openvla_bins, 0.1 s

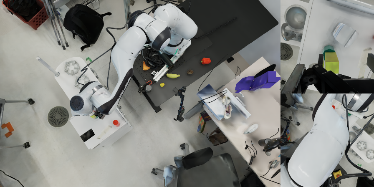R -265 109 1257, 6 19 98, 80 57 -16, 77. Camera 2027, -1 -21 -98

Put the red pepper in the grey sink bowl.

147 118 131 130 130 124 225
